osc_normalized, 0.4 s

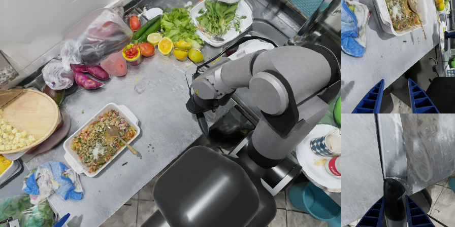R 229 -266 94, 0 1 -100, -51 -86 -1, 27. L 271 337 134, 14 -82 -55, -21 -57 79, 36. Camera 123 -4 959, 20 -19 -96, -69 -73 0

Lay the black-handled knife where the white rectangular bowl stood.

[0.158, 0.040, 0.158, 0.167, -0.151, 0.030, 1.00, 0.000, 0.000, 0.000, 0.000, 0.000, 0.000, 0.29]
